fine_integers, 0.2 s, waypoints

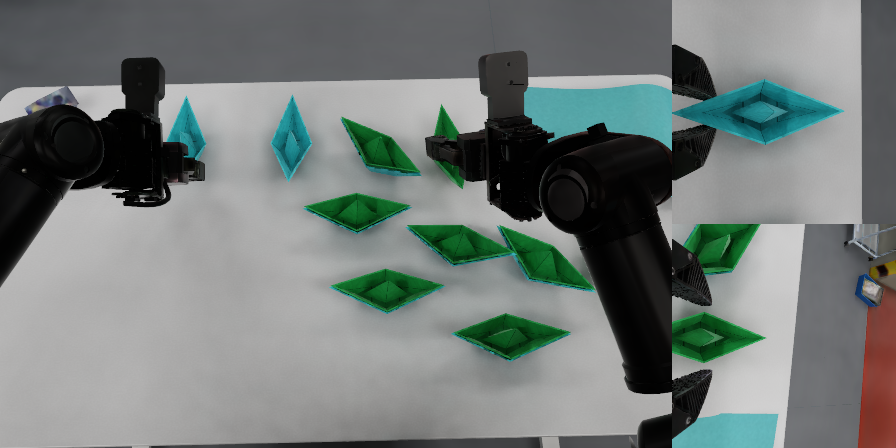R 641 -177 98, 66 10 -74, 15 -99 0, 61. L 611 250 35, 40 1 -92, 3 -100 0, 22. Camera 152 1 857, 42 1 -91, 1 -100 0
64132,-17657,9845,-28764,-2097,-11069,6074,61051,24993,3472,-30690,-474,-6433,2239

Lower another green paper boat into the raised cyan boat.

64120,-17586,9845,-28770,-2096,-11015,5560,61007,25083,3985,-30692,-469,-6416,1787
